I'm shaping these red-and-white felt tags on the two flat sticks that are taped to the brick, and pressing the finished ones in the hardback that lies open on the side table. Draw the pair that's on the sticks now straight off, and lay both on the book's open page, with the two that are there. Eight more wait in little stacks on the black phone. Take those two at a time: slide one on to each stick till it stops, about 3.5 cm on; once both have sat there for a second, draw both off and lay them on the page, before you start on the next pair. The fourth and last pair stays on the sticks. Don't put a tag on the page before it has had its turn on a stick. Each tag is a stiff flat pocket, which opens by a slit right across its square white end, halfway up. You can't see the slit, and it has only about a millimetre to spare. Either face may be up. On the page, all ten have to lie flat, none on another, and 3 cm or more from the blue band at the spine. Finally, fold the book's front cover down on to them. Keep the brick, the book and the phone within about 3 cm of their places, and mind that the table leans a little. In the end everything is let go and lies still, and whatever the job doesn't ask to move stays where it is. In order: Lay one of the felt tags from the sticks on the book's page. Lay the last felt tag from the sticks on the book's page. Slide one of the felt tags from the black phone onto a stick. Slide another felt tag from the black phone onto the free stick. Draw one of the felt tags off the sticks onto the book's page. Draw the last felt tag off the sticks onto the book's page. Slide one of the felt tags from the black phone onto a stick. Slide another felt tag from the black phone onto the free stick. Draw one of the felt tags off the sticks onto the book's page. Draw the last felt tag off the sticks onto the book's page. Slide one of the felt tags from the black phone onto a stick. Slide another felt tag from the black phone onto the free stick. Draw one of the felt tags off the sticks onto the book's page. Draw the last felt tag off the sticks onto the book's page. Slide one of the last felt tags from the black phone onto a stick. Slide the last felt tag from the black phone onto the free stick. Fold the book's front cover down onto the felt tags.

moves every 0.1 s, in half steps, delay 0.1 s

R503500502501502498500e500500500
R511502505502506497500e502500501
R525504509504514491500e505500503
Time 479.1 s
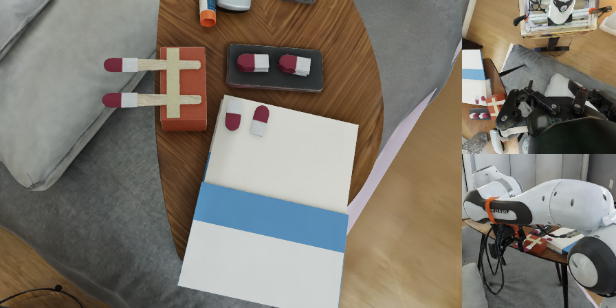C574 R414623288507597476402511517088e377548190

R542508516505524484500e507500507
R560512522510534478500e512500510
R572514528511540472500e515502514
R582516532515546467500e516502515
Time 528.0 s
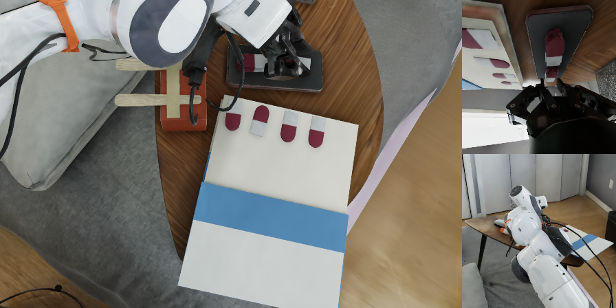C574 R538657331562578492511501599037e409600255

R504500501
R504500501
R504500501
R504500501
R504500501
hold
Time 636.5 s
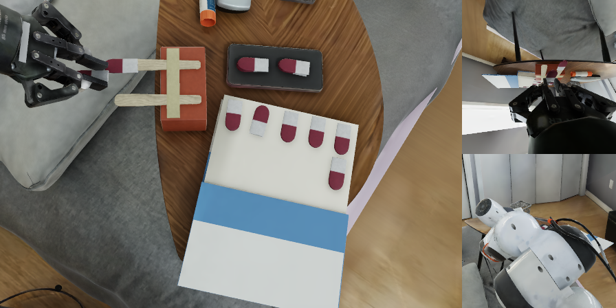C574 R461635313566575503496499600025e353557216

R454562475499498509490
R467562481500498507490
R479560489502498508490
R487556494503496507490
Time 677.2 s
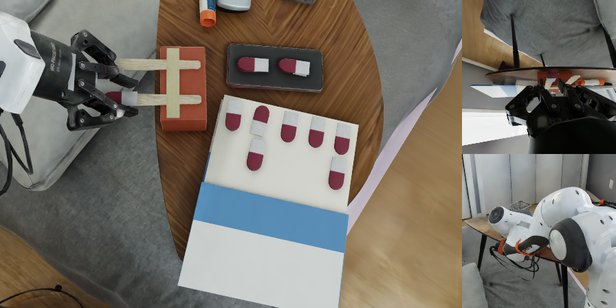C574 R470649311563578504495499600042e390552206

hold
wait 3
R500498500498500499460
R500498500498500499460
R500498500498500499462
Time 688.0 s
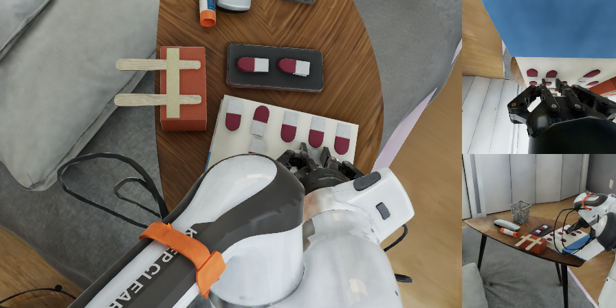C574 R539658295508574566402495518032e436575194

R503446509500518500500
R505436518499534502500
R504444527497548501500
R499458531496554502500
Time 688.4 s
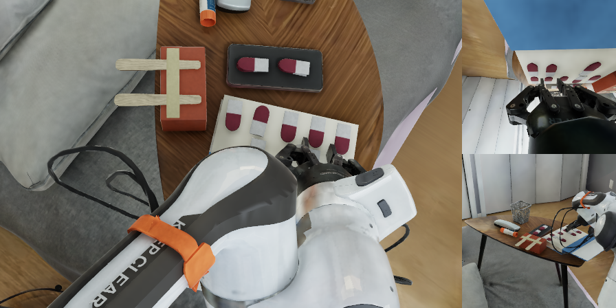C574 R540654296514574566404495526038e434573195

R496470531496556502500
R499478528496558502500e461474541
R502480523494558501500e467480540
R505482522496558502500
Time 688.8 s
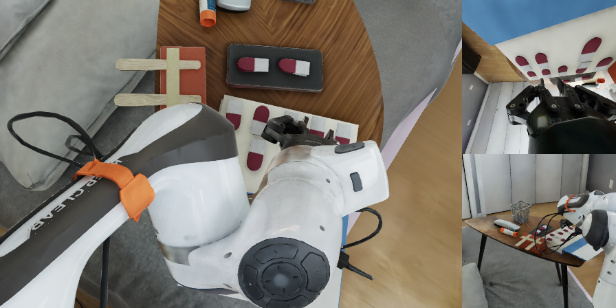C574 R539652302530576558414495550038e428570202

R506482523497558501500
R509478527499558502500
R508476532500560500500e480500542
R508474532500560500500
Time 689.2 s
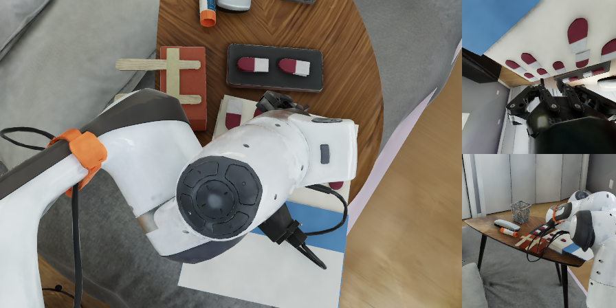C574 R538653306543578546430497572038e425569209

R515476531500562500500
R524476533500566500500
R527476539500568500500
R533476548500568500500
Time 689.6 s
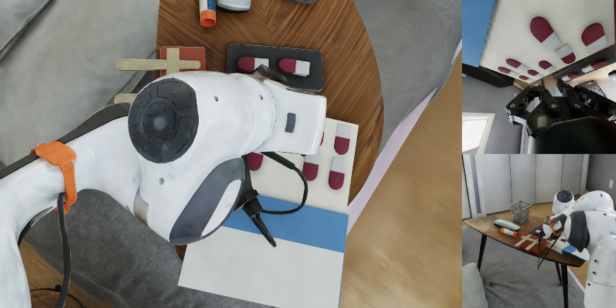C574 R535652310552579532450498587038e423569213

R536478555499568497500
R539480557499566497500
R542482561501564496500
R542484563501564496500
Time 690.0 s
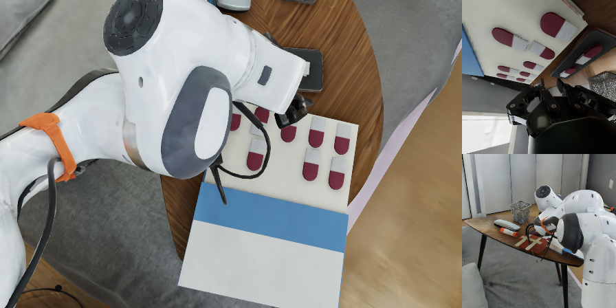C574 R534652317558580514478499597038e423573220

R543486562501558496500e542608585
R544488557502552494500e543616581
R544490550503544495500
R544492538505538496500
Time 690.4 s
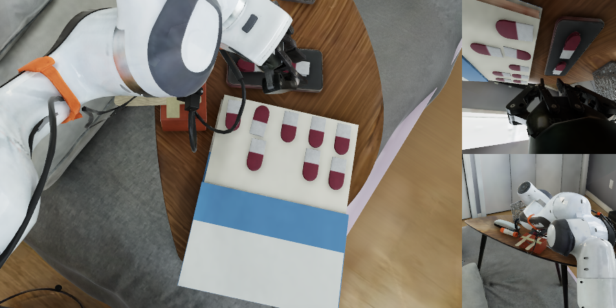C574 R534651325560580498501502600038e426582230

R540496526504530498500
R535498520504526498500
R529500514502522497500e523582534
R526500512503520495500e522578529
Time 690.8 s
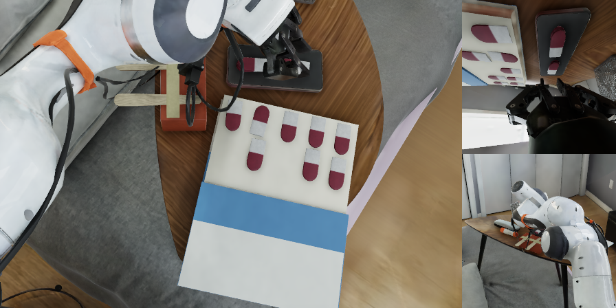C574 R536653329560580491511502599038e428592236

R524502511504520498500
R526500500506518499500
R528494494506516499500
R524490492506514499500
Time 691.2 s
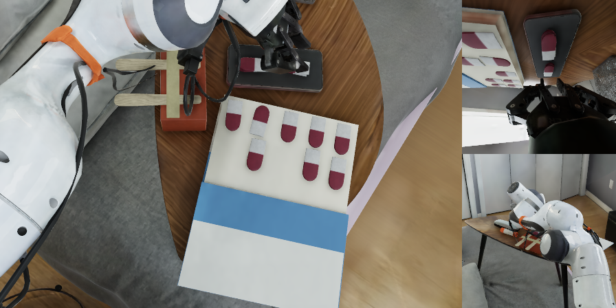C574 R537655332560579489515503599038e430598239

R520486492506512499500
R515484491503512499500
R515484491503512499500
R516482494504510498500
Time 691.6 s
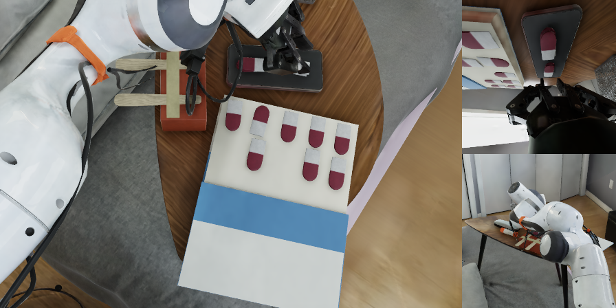C574 R537656331559579487517503598038e431601240

R517482497504508498500
R513480499504504498500
R509482501
R503486502
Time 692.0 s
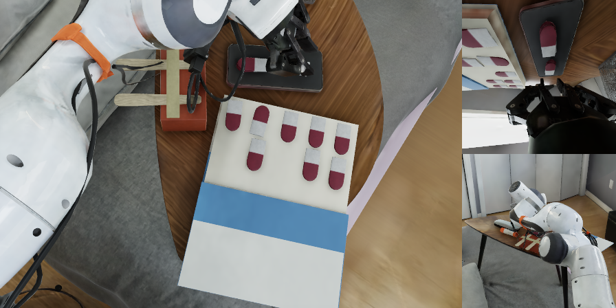C574 R539655331560579487520501598038e431603241

R499492502
hold
hold
hold
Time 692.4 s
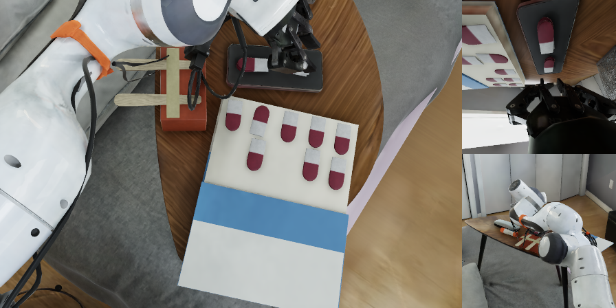C574 R539653331560579487521500598038e431603241

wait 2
R499512497498494499500
R501520496498490499500
R501526496498486499500
R501520496500488500500
R499514494500488500500
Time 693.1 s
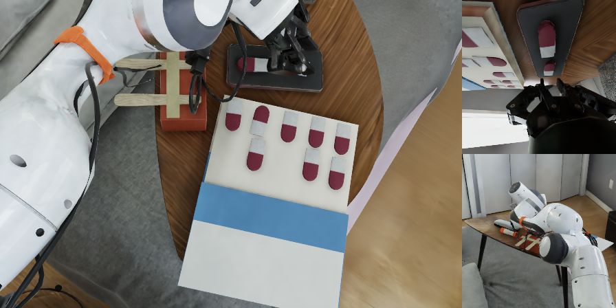C574 R539657331560579488518501598038e431603240

R496508495500488500500e519470460
R493506496501486498500e520468458
R493504496503488499500
R494508494503492499500
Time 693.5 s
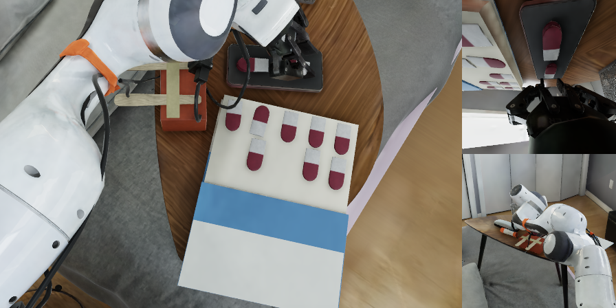C574 R540659331561579490514502599038e433602238

R492508497
R490504501
R489498502
R492494502
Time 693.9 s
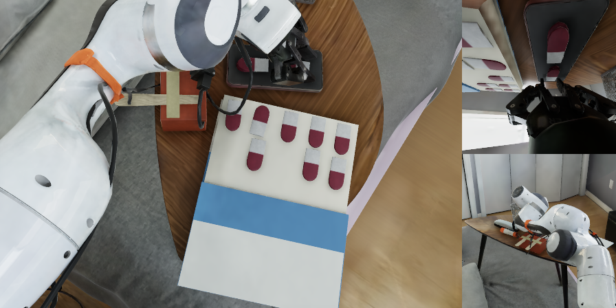C574 R540661330561579491512502599038e434601236

R493492500
R494496498
R492502497
R492510497
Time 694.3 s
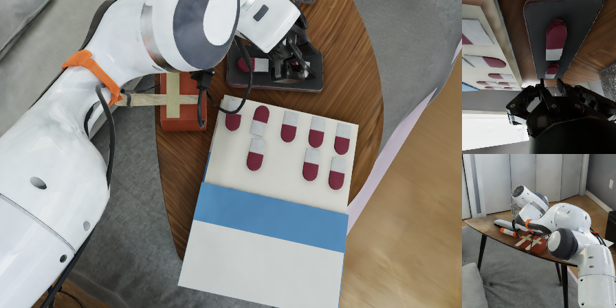C574 R540659331562578493511500599038e435600235

R493512500
R494510501
R499504502
hold
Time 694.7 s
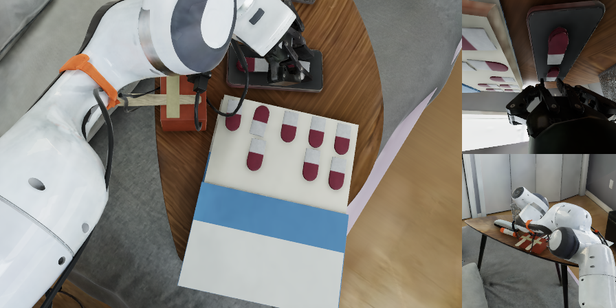C574 R539660330561579493511501599038e435598234

R504498501
R504498501
R504498501
hold
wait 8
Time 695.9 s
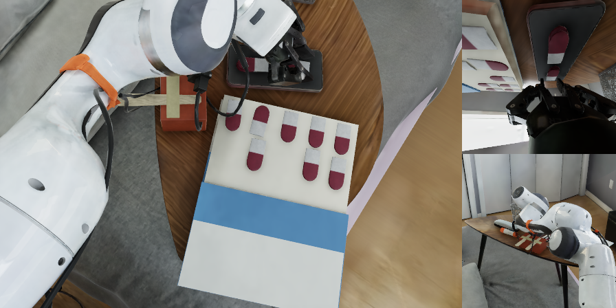C574 R539660331562578493511501599038e435599234

hold
hold
hold
hold
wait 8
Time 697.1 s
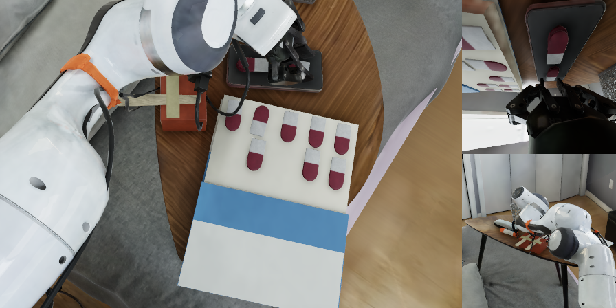C574 R539660331562579493511501599038e435599234

hold
R497500501499500502462
R498500499499500502462
R498500499500502500466
R498500499500502500476
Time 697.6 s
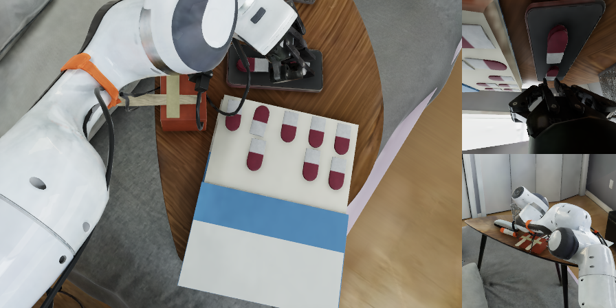C574 R539660331562578493510501599025e435599234

R497500498500502500476
R497500498500502500476
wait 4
R501484498
R502468501
R502438501
R501412503502496501490
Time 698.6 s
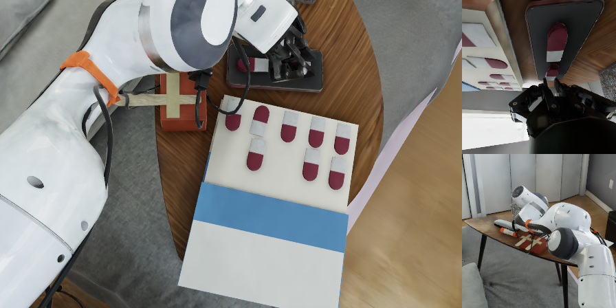C574 R540658331562578492512501599025e434599235

R461404498501492503490
R421404493499490504490
R392432487498490506490
R377460479497490505490
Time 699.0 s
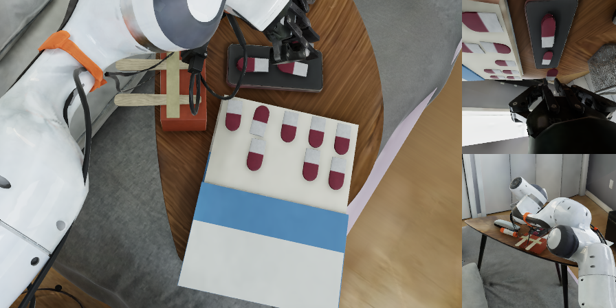C574 R537645333563578495510499599025e432594234

R375486468497492505490
R402502464496494502490
R403508463498496503490
R400508463499494502490e470424437
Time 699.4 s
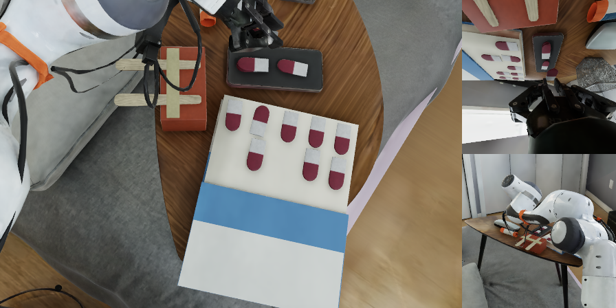C574 R522640333562578496507500600025e428582228

R390506467501494503490e465424437
R410504470502494501490
R408502469500494500490
R404504471500494500490
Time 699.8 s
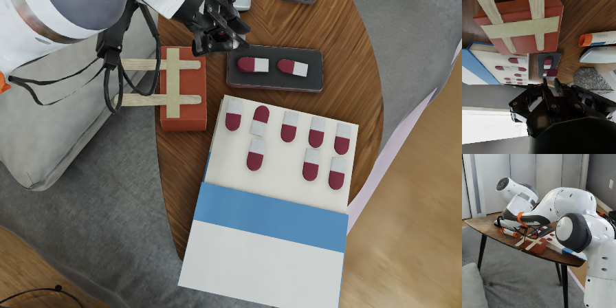C574 R510640331561579496506500600025e425575223

R392506472500492500490
R409506471502494501490
R405506469502494501490
R405506466502494501490
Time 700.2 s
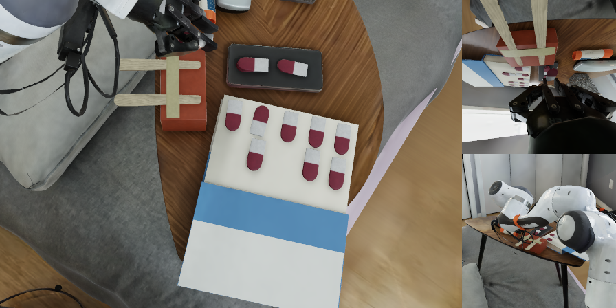C574 R498639331562578498503500600025e420569220

R395508467502494501490
R412510466
R408510466499496502490
R406510465499494502490
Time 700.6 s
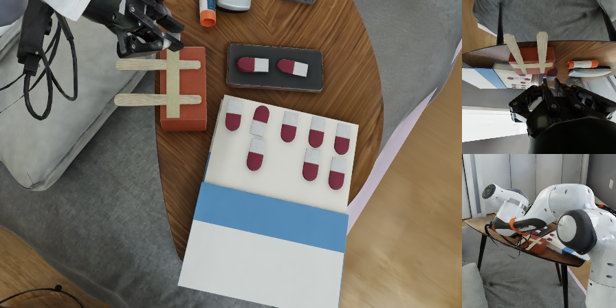C574 R486638330562578499501500600025e414564217

R396512465501494503490
R415512466
R414514463e445464464
R411514464500496500490e442464464
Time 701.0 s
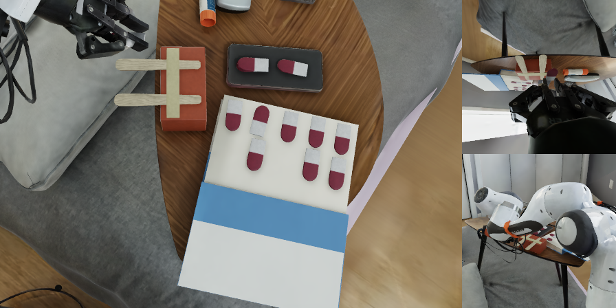C574 R473637330562579501499499600025e407560214

R404518464
R425520465
R434532466
R445542467499498502490
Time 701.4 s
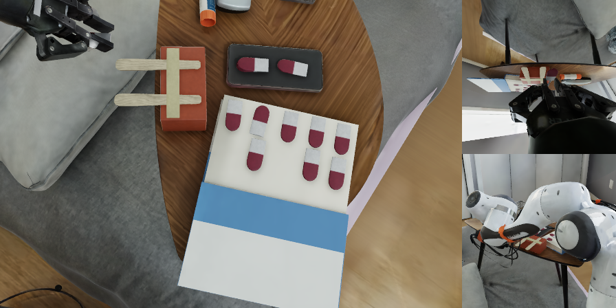C574 R462636329562578502497499600025e402557212

R450550470
R466554471
R480554472
R490552475
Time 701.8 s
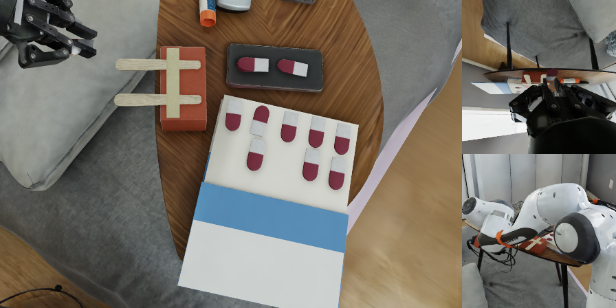C574 R456640327562578503497499600025e399555211

R497550479
R499544483
R505540484
R510536488
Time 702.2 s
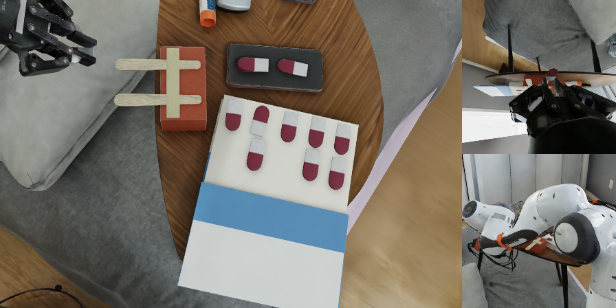C574 R455643326561579502498500600025e399555211

R517536489
R513534492
R508534491
R504530493
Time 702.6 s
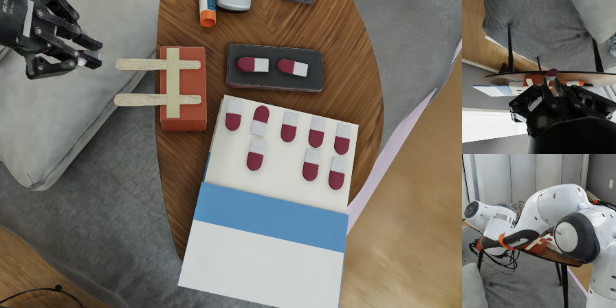C574 R457644325562579501498500600025e400556211

R502528494
R500526493
R500526493
R500526493
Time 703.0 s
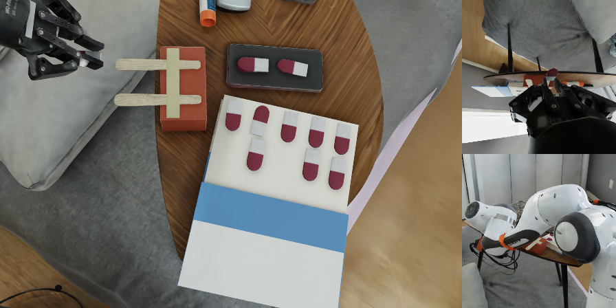C574 R457644326561579502497500600025e400556211

R500520493
R499510494
R498502499
hold
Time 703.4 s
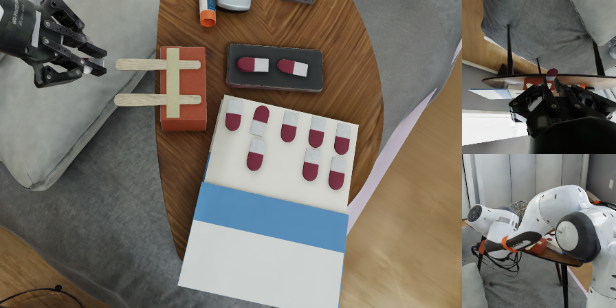C574 R458648325561579503496499600025e401556211

R497494501
R497496501
R500496500
R501496498
R502496497
